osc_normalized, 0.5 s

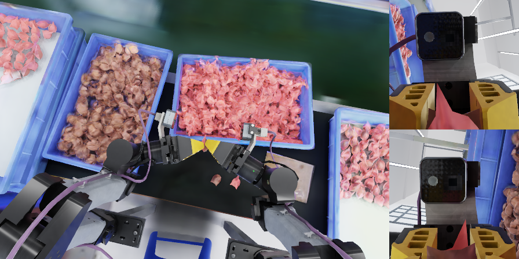R 268 -14 186, 35 94 4, 15 -1 -99, 24. L 259 13 185, 35 -94 5, -15 0 99, 24. Camera 150 1 772, 24 5 -97, 21 -98 0

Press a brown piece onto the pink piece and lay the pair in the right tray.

[0.006, -0.009, 0.004, 0.001, -0.004, -0.026, 0.56, 0.009, 0.009, 0.004, -0.004, -0.002, 0.016, -0.07]
